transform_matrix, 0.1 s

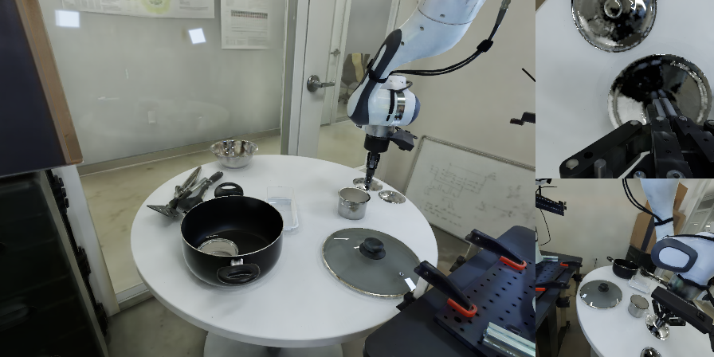R 575 -233 69, 0 2 -100, -57 82 2, 2. Camera 42 555 515, 73 -51 -45, -56 -83 3
matrix: -0.823 -0.569 -0.001 0.575 -0.569 0.822 0.019 -0.233 -0.009 0.016 -1.000 0.069; gripper: 0.002

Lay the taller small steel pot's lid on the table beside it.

matrix: -0.860 -0.510 -0.005 0.581 -0.510 0.860 0.001 -0.232 0.004 0.004 -1.000 0.049; gripper: 0.000
